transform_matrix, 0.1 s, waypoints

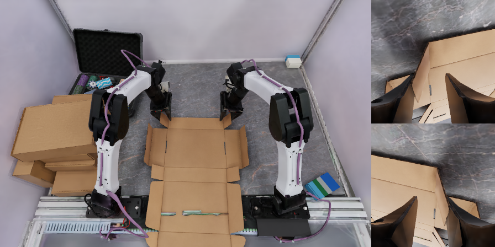R 371 -137 45, -1 26 -97, 0 -97 -26, 37. L 376 130 44, -5 -26 -96, -3 -96 26, 38. Camera -110 12 852, 49 3 -87, 1 -100 -3
right matrix: 1.000 -0.001 -0.011 0.371 0.002 -0.965 0.262 -0.137 -0.011 -0.262 -0.965 0.045; gripper: 0.037
left matrix: 0.998 -0.029 -0.051 0.376 -0.042 -0.965 -0.259 0.130 -0.042 0.261 -0.964 0.044; gripper: 0.038

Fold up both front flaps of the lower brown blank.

right matrix: 0.992 -0.027 -0.127 0.368 -0.020 -0.998 0.058 -0.133 -0.129 -0.055 -0.990 0.045; gripper: 0.021
left matrix: 0.988 -0.006 -0.151 0.377 -0.014 -0.999 -0.049 0.123 -0.151 0.051 -0.987 0.047; gripper: 0.021
